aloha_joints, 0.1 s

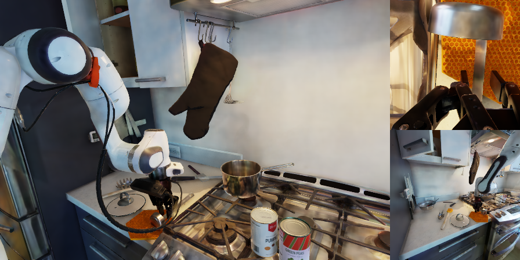R joints -8 24 11 -132 -11 157 5, 519 36 25, 0 0 -100, -10 99 0, 34. Camera 5 -572 564, 75 61 -26, 61 -78 -8
[-0.140, 0.423, 0.189, -2.307, -0.186, 2.741, 0.089, 0.38]

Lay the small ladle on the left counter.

[-0.143, 0.418, 0.192, -2.312, -0.184, 2.737, 0.086, 0.39]
